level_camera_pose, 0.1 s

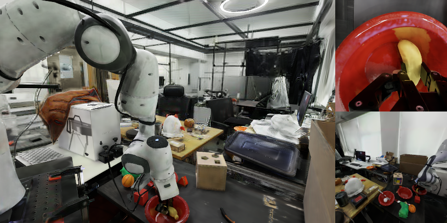R 10 542 572, 12 97 22, 47 -25 85, 28. Camera 564, 0 21 98, 100 -1 0
R502635393512597522547475585028

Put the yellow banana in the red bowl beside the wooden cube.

R502635393511597522547475585000
